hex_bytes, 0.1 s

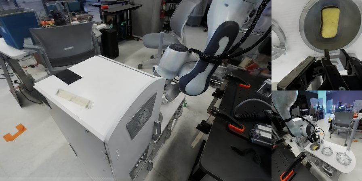R 82 530 518, -24 97 9, -63 -8 -78, 25. Camera 623, 1 65 76, 100 -1 0

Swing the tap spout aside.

7A27CE7CA7D97CE7FDFEB
